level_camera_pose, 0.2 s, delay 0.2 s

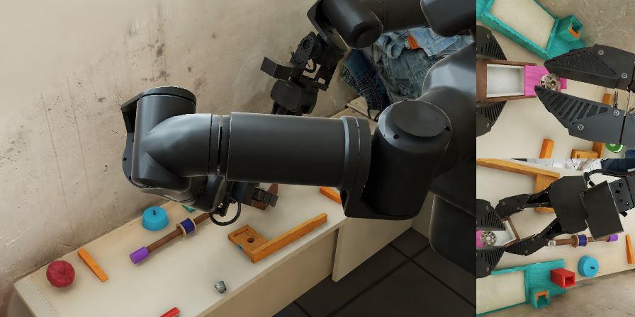R 60 793 1031, -39 87 -31, -60 1 80, 21. L 45 883 1008, 34 71 62, 88 0 -47, 48. Camera 904, 0 61 79, 100 0 0
R515698508461587469440501580021 L511721502534571562588500453048

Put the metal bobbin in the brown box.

R512700504462586467435501576014 L511721502534571562588500453028
